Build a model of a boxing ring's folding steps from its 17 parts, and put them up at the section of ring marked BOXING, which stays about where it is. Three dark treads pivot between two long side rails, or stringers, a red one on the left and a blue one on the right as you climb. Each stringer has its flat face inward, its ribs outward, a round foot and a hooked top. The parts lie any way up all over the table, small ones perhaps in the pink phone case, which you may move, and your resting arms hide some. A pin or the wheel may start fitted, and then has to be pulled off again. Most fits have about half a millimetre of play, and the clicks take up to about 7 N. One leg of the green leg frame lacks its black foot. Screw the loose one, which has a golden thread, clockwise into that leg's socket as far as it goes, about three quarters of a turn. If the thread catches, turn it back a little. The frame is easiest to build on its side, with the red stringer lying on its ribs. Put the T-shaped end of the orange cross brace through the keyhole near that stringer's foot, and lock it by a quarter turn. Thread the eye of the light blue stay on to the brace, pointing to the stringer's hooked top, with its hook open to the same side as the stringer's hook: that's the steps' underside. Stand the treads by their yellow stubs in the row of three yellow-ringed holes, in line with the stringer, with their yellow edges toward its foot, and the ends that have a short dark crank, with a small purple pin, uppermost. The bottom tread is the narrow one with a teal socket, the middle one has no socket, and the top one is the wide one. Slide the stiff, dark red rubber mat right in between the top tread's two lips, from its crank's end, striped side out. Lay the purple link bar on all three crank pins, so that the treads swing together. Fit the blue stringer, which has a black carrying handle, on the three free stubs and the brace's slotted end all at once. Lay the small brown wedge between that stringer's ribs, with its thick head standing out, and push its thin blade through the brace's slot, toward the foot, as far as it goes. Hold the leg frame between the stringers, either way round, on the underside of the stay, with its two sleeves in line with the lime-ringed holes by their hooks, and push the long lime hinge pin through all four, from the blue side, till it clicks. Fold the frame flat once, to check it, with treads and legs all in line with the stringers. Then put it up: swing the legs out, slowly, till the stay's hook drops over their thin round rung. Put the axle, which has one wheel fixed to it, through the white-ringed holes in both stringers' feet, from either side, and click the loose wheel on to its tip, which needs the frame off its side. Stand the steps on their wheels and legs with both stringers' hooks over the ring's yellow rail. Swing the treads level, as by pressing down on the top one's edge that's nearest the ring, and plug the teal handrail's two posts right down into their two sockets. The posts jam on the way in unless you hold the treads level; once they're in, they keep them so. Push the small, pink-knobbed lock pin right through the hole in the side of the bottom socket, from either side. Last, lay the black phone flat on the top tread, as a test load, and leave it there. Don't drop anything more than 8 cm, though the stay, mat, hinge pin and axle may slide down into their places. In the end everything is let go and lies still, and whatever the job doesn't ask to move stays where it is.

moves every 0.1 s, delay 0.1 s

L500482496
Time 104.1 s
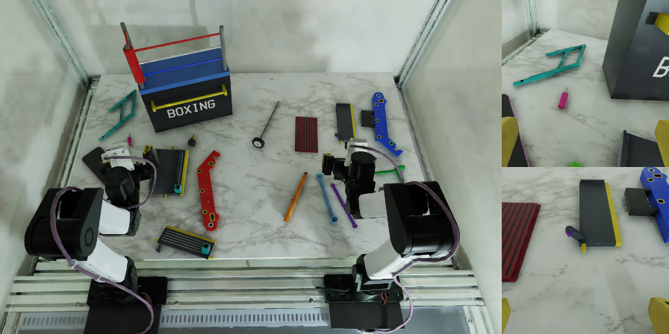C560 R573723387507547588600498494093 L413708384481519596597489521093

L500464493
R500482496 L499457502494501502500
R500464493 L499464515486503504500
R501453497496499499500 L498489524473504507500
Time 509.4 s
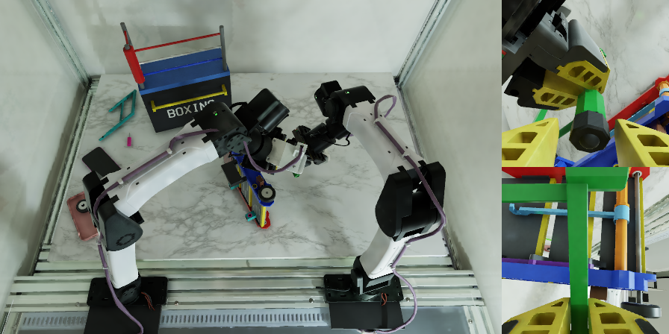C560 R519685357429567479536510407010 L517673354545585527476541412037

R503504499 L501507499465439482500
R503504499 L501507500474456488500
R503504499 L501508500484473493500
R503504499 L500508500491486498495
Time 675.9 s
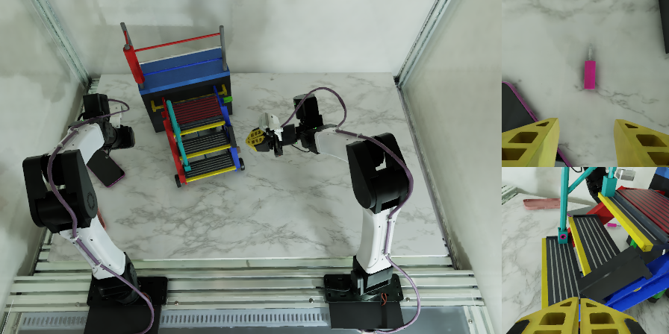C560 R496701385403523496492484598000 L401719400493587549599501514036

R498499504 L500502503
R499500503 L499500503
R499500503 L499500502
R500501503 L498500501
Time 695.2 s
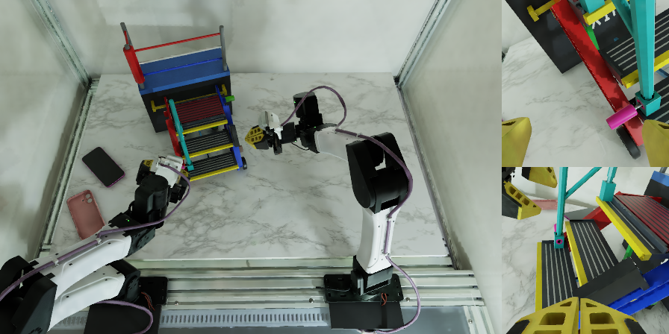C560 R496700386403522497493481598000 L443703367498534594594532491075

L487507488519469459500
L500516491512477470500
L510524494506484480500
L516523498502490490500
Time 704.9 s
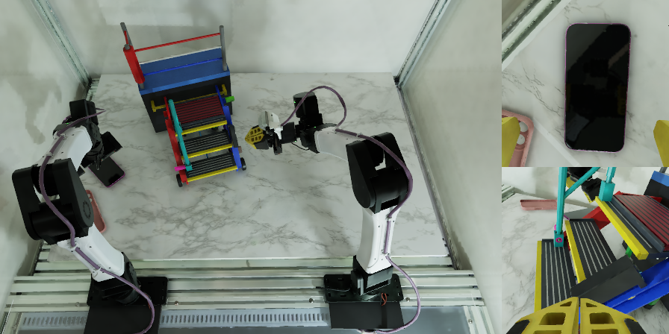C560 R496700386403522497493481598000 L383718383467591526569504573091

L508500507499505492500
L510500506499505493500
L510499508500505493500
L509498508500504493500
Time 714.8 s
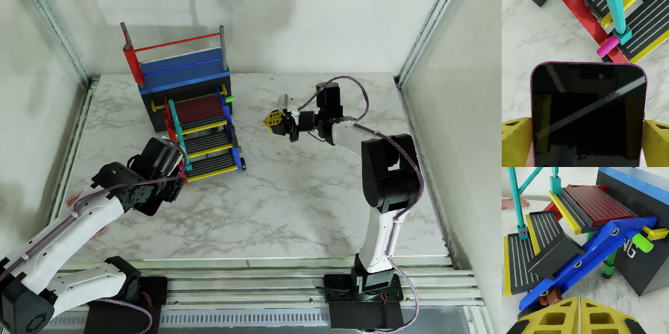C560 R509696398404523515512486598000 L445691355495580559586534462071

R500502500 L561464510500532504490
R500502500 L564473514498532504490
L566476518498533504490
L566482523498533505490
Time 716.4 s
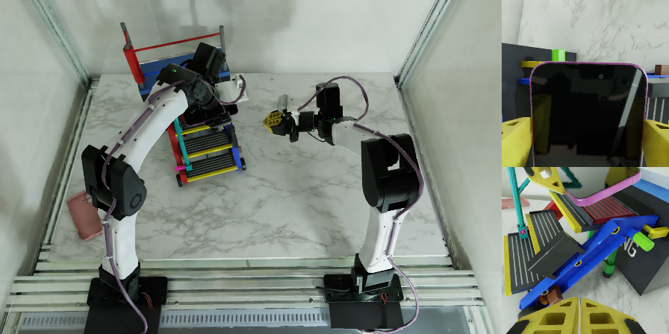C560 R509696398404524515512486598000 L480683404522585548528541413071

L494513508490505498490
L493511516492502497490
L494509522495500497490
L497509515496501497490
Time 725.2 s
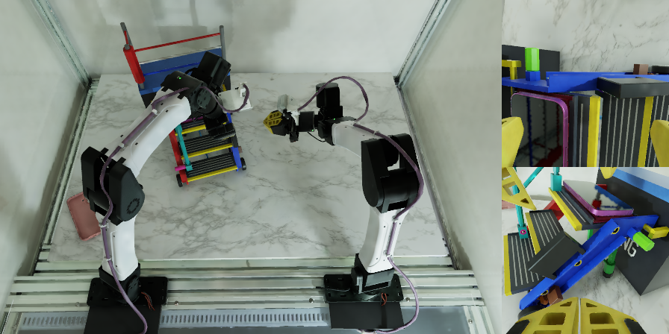C560 R509696398404524515512486598000 L483686396522587544529538412086

L506484488507498499500
L504486490507498499500
L504485492507498499500
L504485494507498499500
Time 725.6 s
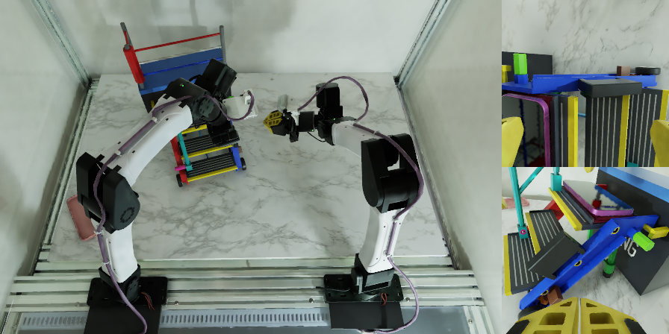C560 R509696398404524515512486598000 L486686391523587544527538411086

L505484495507498499500
L504485496507498499500
L503486496506498499500
L503486496506498499500
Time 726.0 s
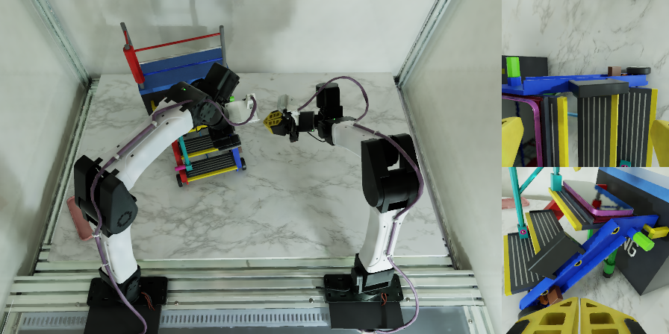C560 R509696398404524515512486598000 L487685388523587544525538411086

L502486498506497499500
L501487499506497499500
L499487501506497499500
L498487502506496499500
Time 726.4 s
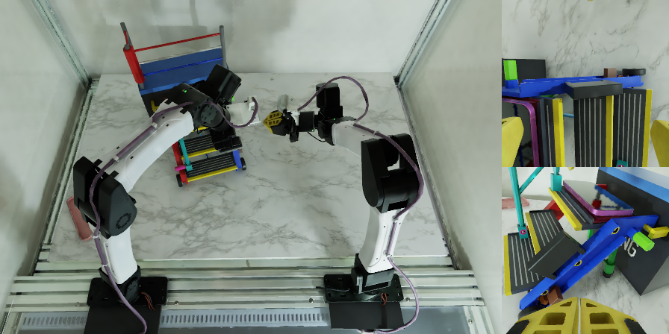C560 R509696398404524515512486598000 L488685386524587543524538411086

L499487502507496499500
L499486503507496499500
L500487503506497499500
L501490504505498499500
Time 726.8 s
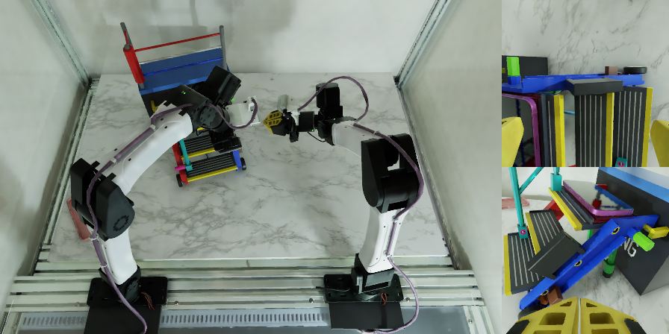C560 R509696398404524515512486598000 L487684386523586546525540412086

L501496504
L501499502
hold
hold
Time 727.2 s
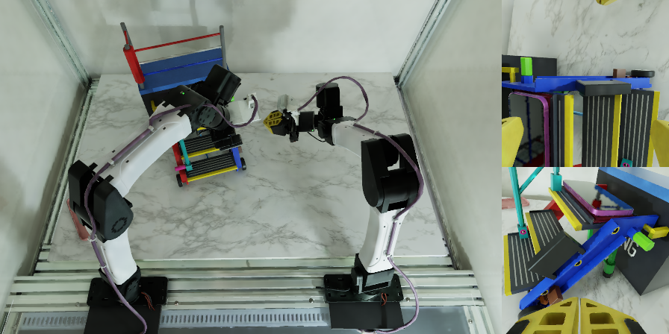C560 R509696398404524515512486598000 L488682387523584550527544414086

hold
hold
R504500496499499500540
R507501493499498500540
R507501493499498500540
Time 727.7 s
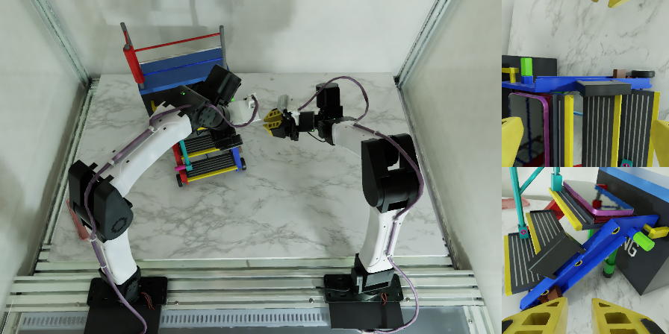C560 R510696398404524514511486598027 L488682387523584550527544414086

R508500493499498500531
R508498493499498500523
R508497493499499500509
R508494496
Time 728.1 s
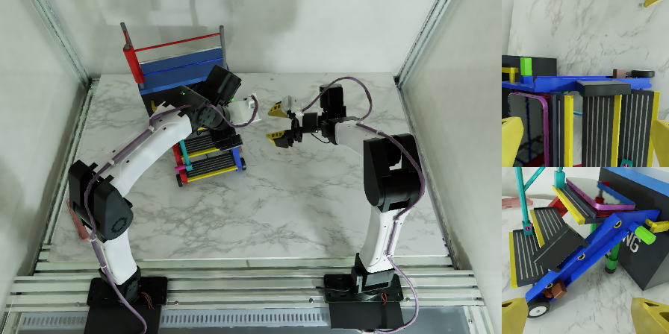C560 R512697397404524513511488599069 L488682387523584550527544414086

R507492498502500500500
R507489499
R506488499503501501500
R504487499503500501500
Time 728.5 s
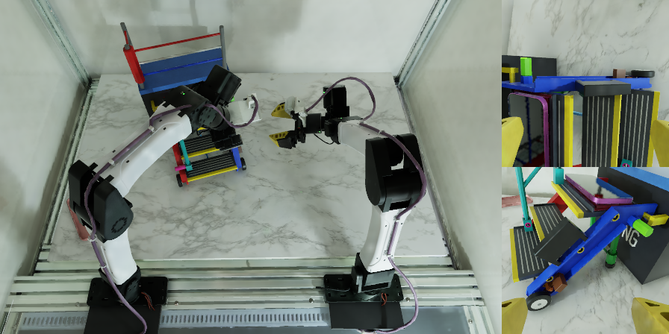C560 R515698397404524514511489599070 L488682387523584550527544414086

R501487498503500501500
R500487497503500501500
R500487497503500501500
R500487497503500501500
R500487498503500501500
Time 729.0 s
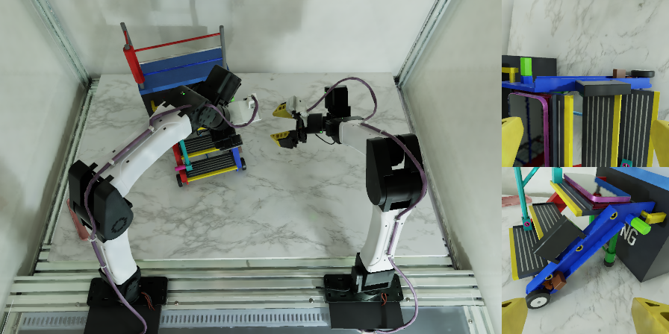C560 R515698397404524514512489599070 L488682387523584550527544414086

R500488499503500501500
R500492499
R500497500
hold
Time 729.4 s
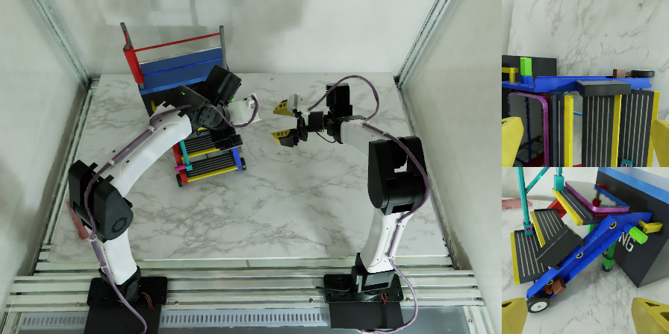C560 R515695397404523515512487598070 L488682387523584550527544414086

hold
hold
hold
hold
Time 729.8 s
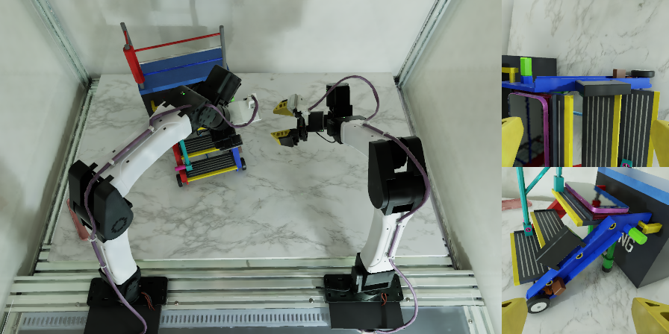C560 R515694397404523515512487598070 L488682387523584550527544414086

hold
hold
hold
hold
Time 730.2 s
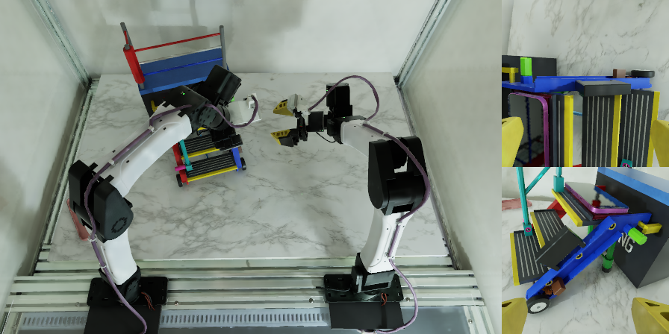C560 R515694397404523515512486598070 L488682387523584550527544414086

hold
hold
hold
hold
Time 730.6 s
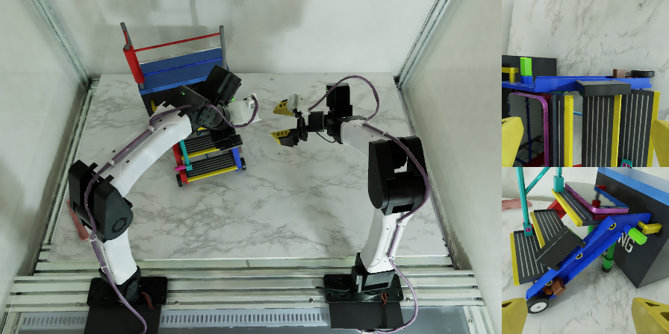C560 R515694397404523515512486598070 L488682387523584550527544414086

done
